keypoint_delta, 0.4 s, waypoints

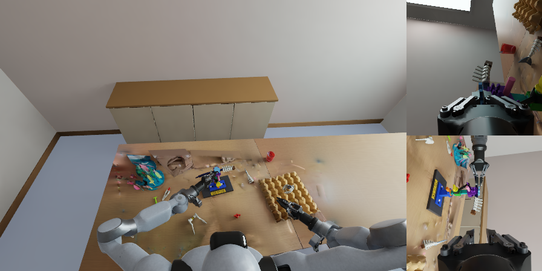R 375 997 413, -66 20 73, -12 -98 16, 23. L 61 1058 616, 72 7 69, 6 99 -16, 6. Camera 1290, -2 75 66, 100 2 0

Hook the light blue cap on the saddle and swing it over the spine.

R500500500501504499500496500 L500517499498477505501489497
